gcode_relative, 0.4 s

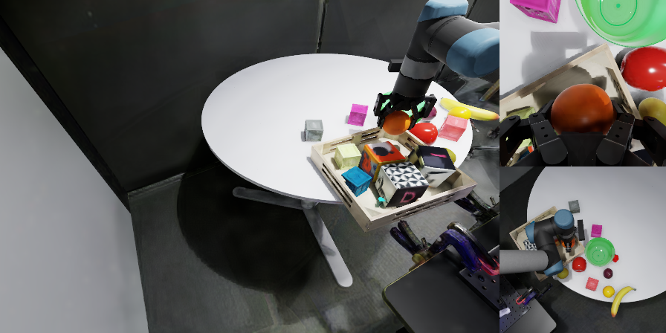R 491 -45 102, 0 0 -100, -57 -82 0, 67. Camera 126 542 548, 66 -23 -71, -41 -91 -8

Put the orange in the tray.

G91 G1 X-0.4 Y0.1 Z-46.9 A0.0 B0.0 C0.0 S27.0
